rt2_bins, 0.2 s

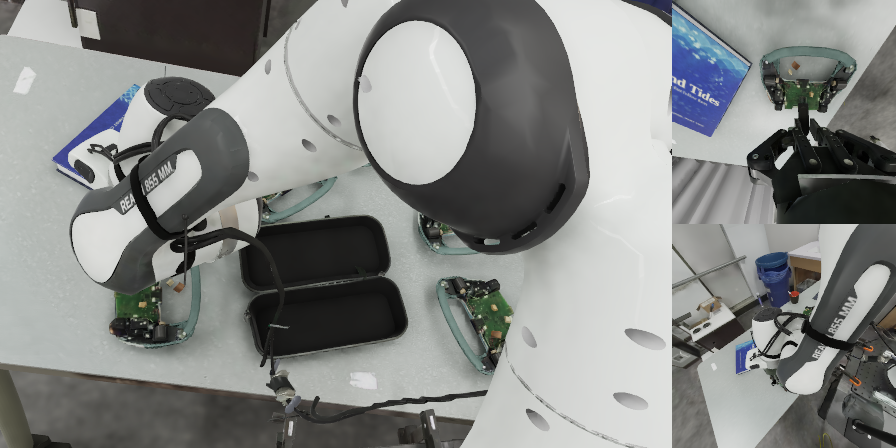R 445 295 95, -2 26 -97, -100 -7 1, 18. Camera 10 199 888, 52 -23 -82, -13 -97 18

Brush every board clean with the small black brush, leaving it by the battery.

0 121 139 129 127 128 99 255
